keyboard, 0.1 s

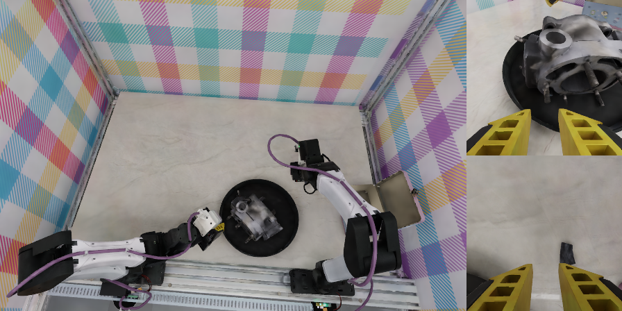R 258 909 439, 5 88 47, 100 -8 4, 23. L -37 905 250, 71 46 54, 60 0 -80, 25. Camera 1000, 1 88 48, 100 -1 0

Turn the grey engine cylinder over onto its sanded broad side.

R> d7 f10 s5 k1 e1 L> x1
